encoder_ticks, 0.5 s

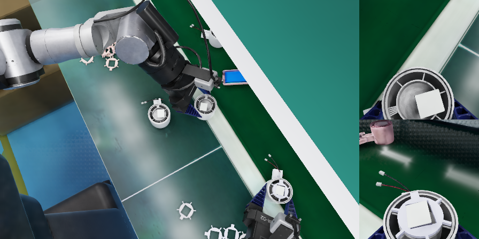R joints -28 -52 53 -86 -57 -9 -95, 492 -148 62, 76 57 -31, 60 -80 0, 60. L joints -23 37 -15 -95 62 62 126, 447 138 66, 39 -56 -73, -82 -57 0, 61. Camera 265 -53 745, 15 27 -95, 88 -48 0
1734,1455,2653,1074,1397,1950,962,60,1781,2474,1883,967,2755,2757,3483,61

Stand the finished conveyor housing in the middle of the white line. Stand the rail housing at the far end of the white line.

1636,1333,2897,1019,1506,1799,1104,55,1779,2450,1847,929,2727,2769,3471,54
